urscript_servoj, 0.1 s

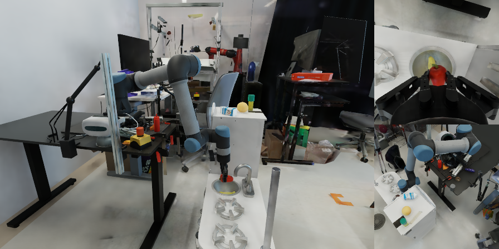R joints -199 -16 88 -167 -88 150, 659 -81 332, 8 0 -100, -18 98 -1, 36. Camera 642 -1108 974, -18 93 -31, 98 19 0
servoj([-3.4788, -0.2716, 1.5295, -2.9066, -1.5390, 2.6265])
rq_move(148)

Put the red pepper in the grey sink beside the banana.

servoj([-3.4781, -0.2617, 1.5160, -2.9010, -1.5406, 2.6270])
rq_move(255)
